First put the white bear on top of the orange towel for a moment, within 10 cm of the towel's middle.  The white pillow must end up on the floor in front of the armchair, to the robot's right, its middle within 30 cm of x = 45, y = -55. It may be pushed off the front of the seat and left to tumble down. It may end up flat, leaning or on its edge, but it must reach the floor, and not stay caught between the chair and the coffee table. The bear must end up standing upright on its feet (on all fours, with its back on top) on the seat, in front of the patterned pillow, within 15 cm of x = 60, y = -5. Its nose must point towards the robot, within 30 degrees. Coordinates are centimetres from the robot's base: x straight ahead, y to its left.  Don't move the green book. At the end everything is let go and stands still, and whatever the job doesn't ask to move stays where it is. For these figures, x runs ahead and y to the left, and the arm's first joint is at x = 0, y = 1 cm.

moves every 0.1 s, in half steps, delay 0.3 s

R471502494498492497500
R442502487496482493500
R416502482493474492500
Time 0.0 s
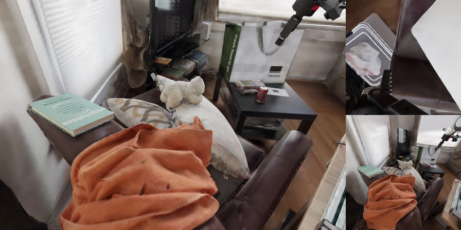C536 R608551454484594529441514420089e667451335

R429500490493478492500
R425498495493478492500
R422498497492476491500
R410498492491472489500
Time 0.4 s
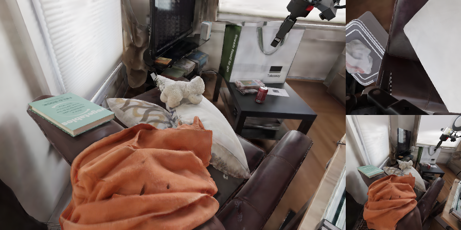C536 R599552451484595526449514415089e666451337

R428498495493478492500
R424498496492476493500
R421498495491474492500
R408498493490470490500
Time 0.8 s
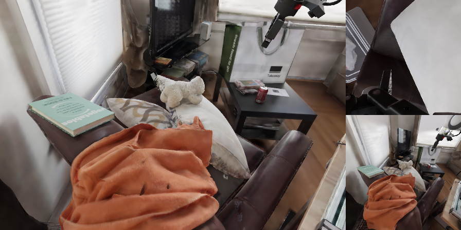C536 R589553448486597522459514410089e661451341

R425496497493478492500
R420498498493476492500
R416500495491474492500
R407498491490470490500
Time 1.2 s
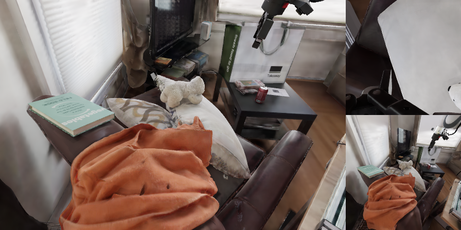C536 R578553446487598517471513405089e655451345

R425496497492478493500
R420498498492478493500
R416498495491476492500
R404498491491470492500
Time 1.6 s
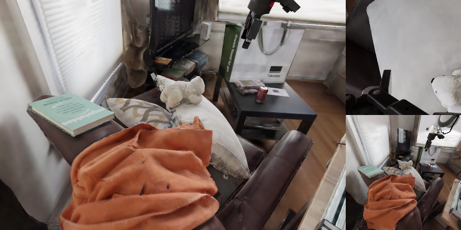C536 R567554443490599513483511402089e649452349

R421496495492476493500
R418498494492476493500
R414498495491474492500
R408498493491474492500
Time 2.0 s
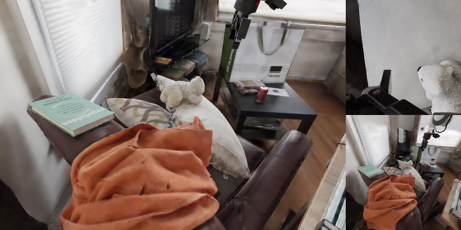C536 R556554441492599509495508400089e641454353

R421496495492478493500
R427498498493480495500
R437498499493482495500
R443496501493484495500
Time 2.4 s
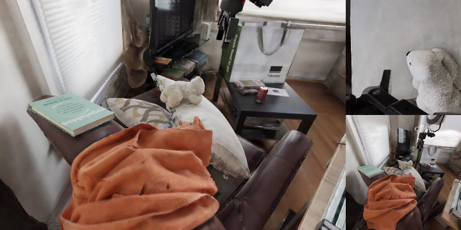C536 R547554439495600506505506400089e635456356

R449494500494486497500
R453494499494486497500
R461492500495488499500
R465492499495490499500
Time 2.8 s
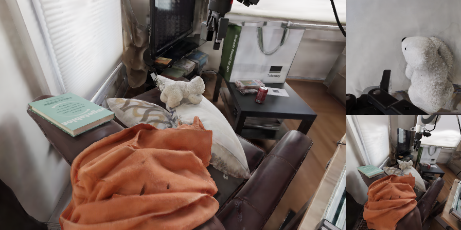C536 R538555437498600503514503401089e628459359

R467492498495490499500
R468492497495492499500
R468494497495492499500
R474494499496494500500
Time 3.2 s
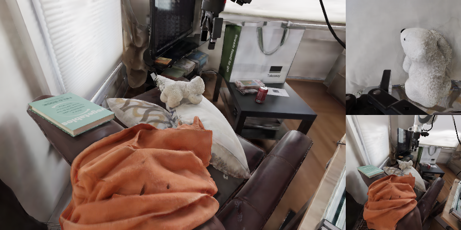C536 R535555437500600502518502402089e625461361

R479494500496494500500
R485492502
R488492500
R488490500
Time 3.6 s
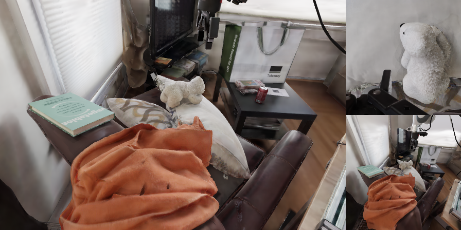C536 R532556437501600501520501402089e623462362

R488492500
R491492501
R495496503
hold
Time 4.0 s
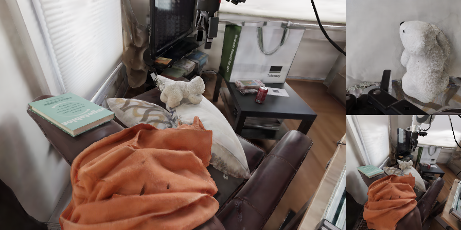C536 R531555436501600501521500402089e622462362

hold
hold
hold
hold
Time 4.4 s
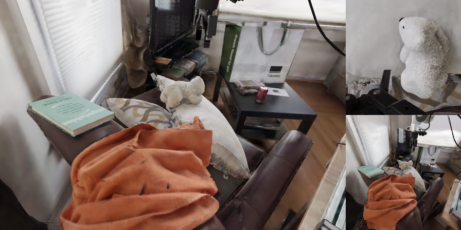C536 R530555436500600500522499402089e622463362

hold
hold
hold
hold
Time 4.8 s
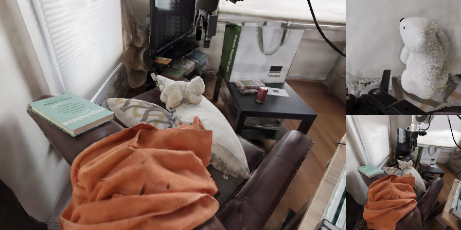C536 R530555437500600499522499402089e621463363

hold
R488524491503500501500
R474550483
R461574476505500501500
R451592471508500502500
R448598470511502503500
R451598471511502503500
R456594477511502503500
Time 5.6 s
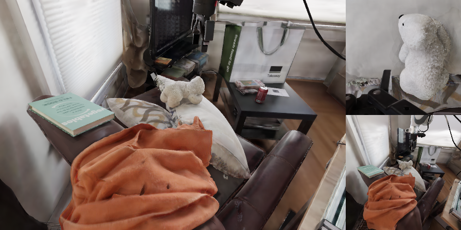C536 R526562435500600500524500403089e619465363

R461594481513502502500
R469588486513504502500
R478590494512504500500
R487588498510502501500
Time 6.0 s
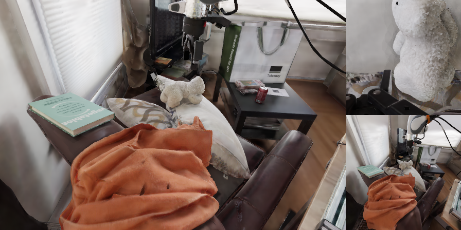C536 R519576430499600502524502403089e613469364

R493576504509502499500
R498566504507502500500
R498556504507502500500
R498546504507502500500
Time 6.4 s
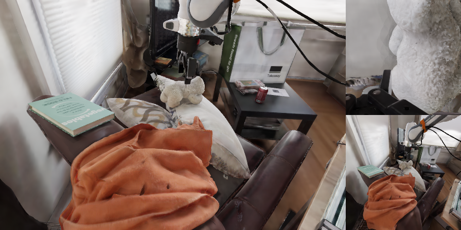C536 R516587429499600503524503403089e609473366

R497540502507502500500
R497530502507502500500
R497526502508502502500
R497522502508502502500
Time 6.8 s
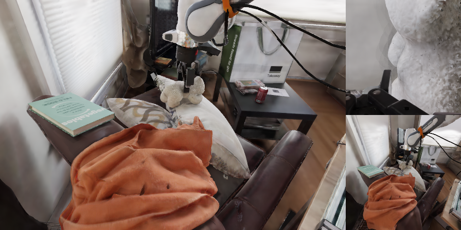C536 R516595430499600503524504403089e606476367

R498522501505502501500
R500524500505502501500
R498524501505502501500
R497520499505502501500
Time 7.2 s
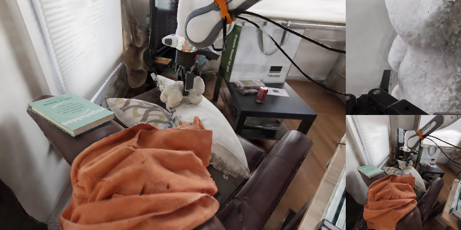C536 R516599430499600504524504403089e604478368

R497514499505502501500
R497508499505502501500
R496504500505502501500
R496504500506502503500
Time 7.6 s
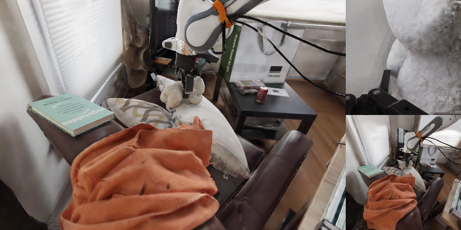C536 R517602430499600504524504403089e603479368

R497504499505502501500
R502504499
R504502500
R504500500500500500460
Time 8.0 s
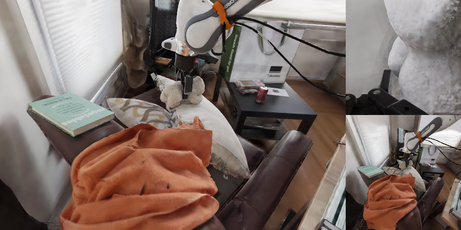C536 R516602431499600505523506403089e603479368

R504498500500500500460
R504498500500500500460
R505502497499500498460
R505502497499500498460
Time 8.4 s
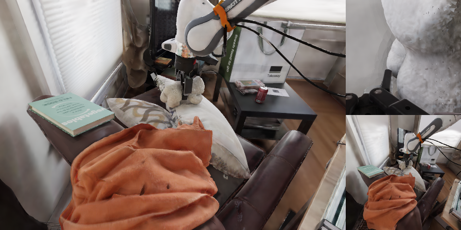C536 R515602431498600507523507403077e603479368

R505502497499500498460
R505502497499500498460
R505502497
R505502497
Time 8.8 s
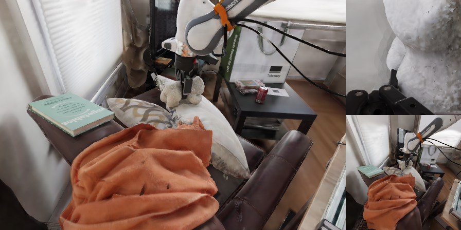C536 R515602431498600507523507403075e604479368

R505502497
R505502497
R505502497
R503502498
R503502498
R503502498
R503502498
R503502498
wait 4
R502468499
R502436499
R493406481500504500490
R480380465504508502490
R457370434507516505490
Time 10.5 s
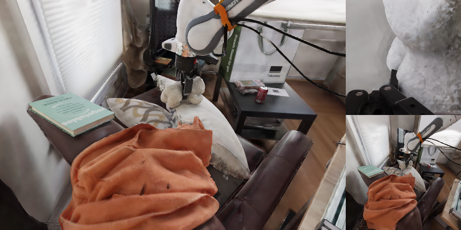C536 R517601430500600506523505403075e604478368

R443370406507520505490
R441392398507520505490
R444412403507518505490
R450430418507518505490
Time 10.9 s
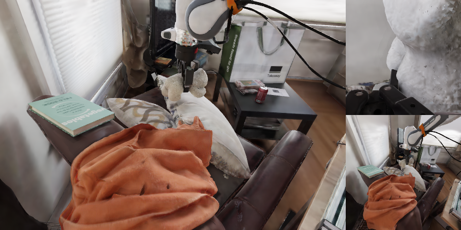C536 R516590424502600505518505402075e607473364

R461448449507514505490
R458456448508516507490
R455460443507516508490
R449460428507518508490
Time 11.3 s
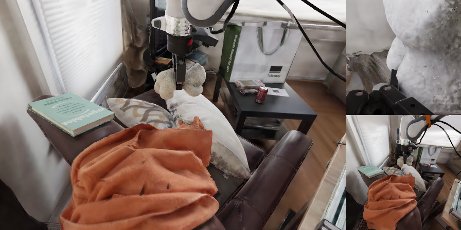C536 R510580408504600507509506401075e609469357

R454462441506514506490
R450464437506514506490
R446466434506516506490
R439468427506518506490
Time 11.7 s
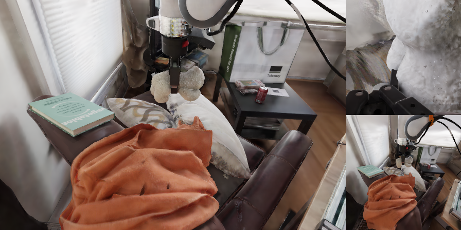C536 R506578396505600508499508400075e608469353

R443468441506514506490
R438470437507514508490
R432474435507516508490
R427476426506518506490
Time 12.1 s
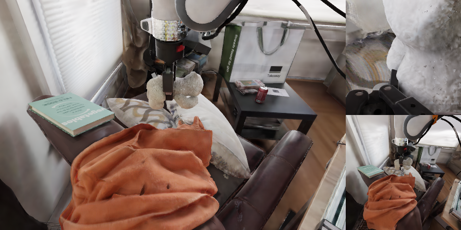C536 R504577387506599509492509401075e608469349

R433478440506514506490
R429480437506514506490
R427482434506514506490
R424482424506518506490
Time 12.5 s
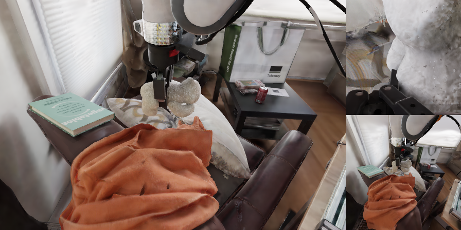C536 R500576376507599510484511402075e606469346

R429482437504514507490
R426482432504514507490
R427482429504514507490
R422482421504516507490
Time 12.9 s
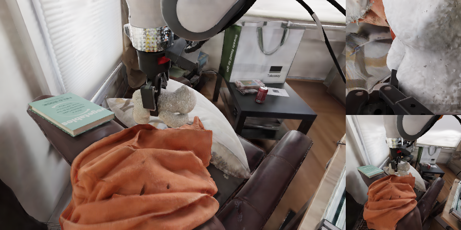C536 R496577365508599511476513404075e603471343

R429482433504514507490
R427492429504514507490
R427502426504516507490
R425508423503516505490
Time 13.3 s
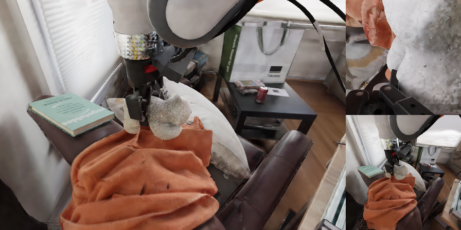C536 R491577353510599512467515407074e599475339

R434524441503510505490
R441532462501506506490
R450534481501502506490
R454528492501500509490
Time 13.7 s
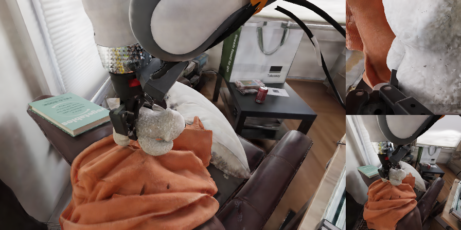C536 R487579345511599513461516409074e596479336

R454520492501500509490
R453512490500498512490
R453508490500498512490
R453506490500498512490
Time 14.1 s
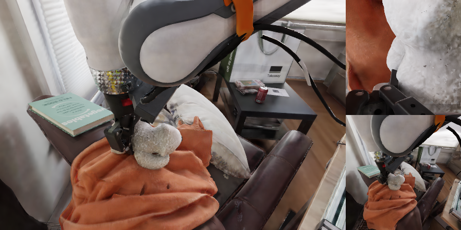C536 R486587342513598513459518410074e592484335

R456506491500498512490
R456506491500498512490
R456506491500498512490
R458504492500498512490
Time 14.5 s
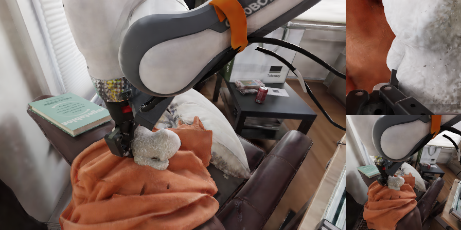C536 R486590342513598513459518410074e591485335

R460502491499498510490
R460500491499498510490
R460500491501498509490
R460500491499498510490
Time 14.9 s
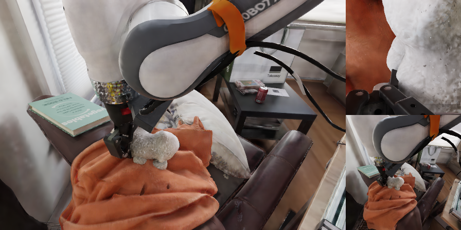C536 R485591342513598513459517410074e591485335

R460498491499498510490
R464498491501498509515
R472496491500500507515
R480496493500500504515
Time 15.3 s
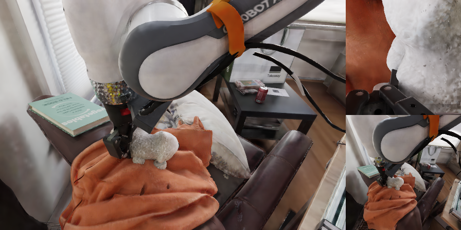C536 R484591342512598513459517410074e590486334

R488496495499500503509
R497496499
R503496501
R504496500
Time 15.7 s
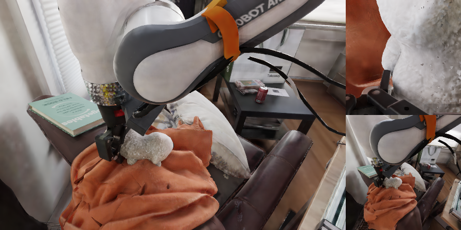C536 R480591341508599513459516410089e589488334

R505498501
R505498501
R505498501
R505498501
R505498501
R506498499
R506498499
R506498499
R506498499
R506498499
R506498499
R506498499
R506498499
R506498499
R504498500
R504500500
hold
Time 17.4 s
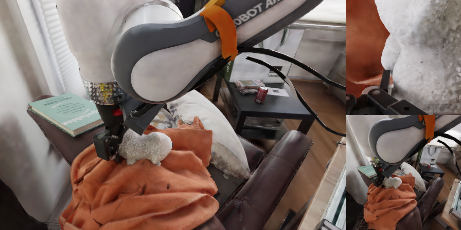C536 R480591341508599513459515410089e589488334

hold
R499464494
R494428490
R489394485
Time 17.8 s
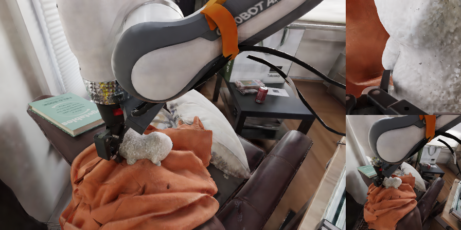C536 R480591341508599513459515410089e590487334

R486376483
R490386515498492501500
R496406549497484499500
R504446579496478498500
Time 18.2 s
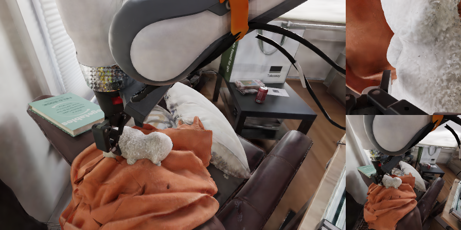C536 R481582340509599513459516410089e591485334

R508474597494474497500
R511494602494474497500
R518504598494474497500
R519506593492474498500
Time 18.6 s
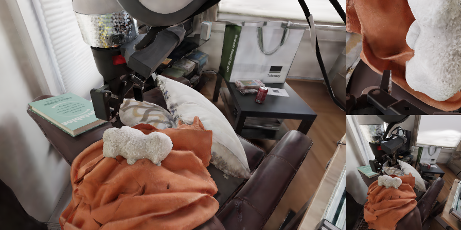C536 R482566347508599513465515407089e595480337

R516502588493472500500
R514504589491472501500
R513506590492472502500
R512510588492472502500
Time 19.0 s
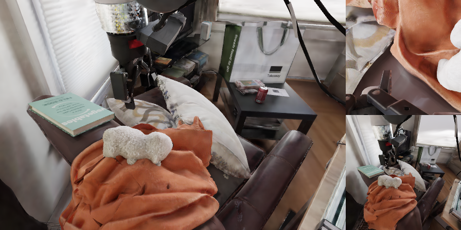C536 R486567363510599511476513404089e597478342

R510518589492472502500
R509522587492472502500
R508526586492472502500
R505534585493474504500
